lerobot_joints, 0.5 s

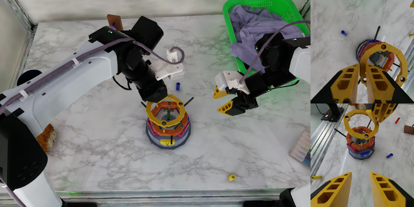R joints 8 99 71 -65 -48 -94, 281 -146 126, -11 73 -67, 99 15 1, 36. L joints -36 108 95 -61 15 27, 310 19 137, 4 -37 -93, -91 -39 12, 12. Camera -4 8 696, 45 4 -89, -1 -100 -5
{"right_j1.pos": 7.7, "right_j2.pos": 98.5, "right_j3.pos": 71.0, "right_j4.pos": -64.7, "right_j5.pos": -47.9, "right_j6.pos": -94.2, "right_grip.pos": 39, "left_j1.pos": -35.7, "left_j2.pos": 108.4, "left_j3.pos": 95.1, "left_j4.pos": -60.7, "left_j5.pos": 15.3, "left_j6.pos": 26.7, "left_grip.pos": 13}

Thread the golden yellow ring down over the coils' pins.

{"right_j1.pos": 7.7, "right_j2.pos": 98.5, "right_j3.pos": 71.0, "right_j4.pos": -64.7, "right_j5.pos": -47.9, "right_j6.pos": -94.2, "right_grip.pos": 39, "left_j1.pos": -36.2, "left_j2.pos": 102.4, "left_j3.pos": 82.3, "left_j4.pos": -45.0, "left_j5.pos": 19.1, "left_j6.pos": 35.0, "left_grip.pos": 0}
